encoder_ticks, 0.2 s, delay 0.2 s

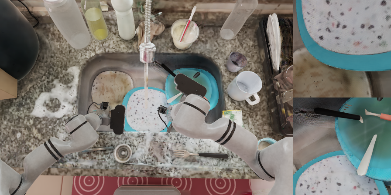R joints 66 99 -120 -76 -124 -87 267, 398 -67 129, 20 9 -97, -45 -88 -17, 0. L joints -42 -98 127 77 144 65 -138, 432 171 32, 39 -4 -92, -92 9 -39, 26. Camera 223 3 909, 29 1 -96, 1 -100 0
2801,3173,679,1183,640,1058,5083,0,1575,936,3498,2927,3684,2785,482,26

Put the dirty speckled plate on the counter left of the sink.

2801,3173,679,1183,640,1058,5083,0,1539,913,3492,2827,3663,2738,529,20
